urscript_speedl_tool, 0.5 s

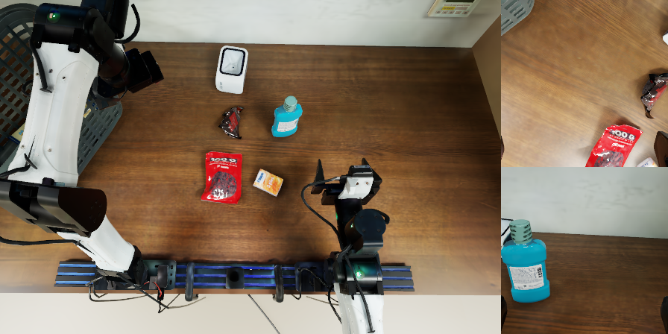R 221 660 269, 0 9 100, 100 -4 0, 96. L -241 559 397, -5 96 28, 88 -9 47, 95. Camera 843, 1 93 37, 100 -1 0

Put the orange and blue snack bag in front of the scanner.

speedl(in_tool([0.000, 0.000, 0.000, 0.00, 0.00, 0.00]), a=5) # right
rq_move(1) # right
speedl(in_tool([0.070, -0.082, -0.029, 0.01, 0.14, 0.16]), a=5) # left
rq_move(1) # left
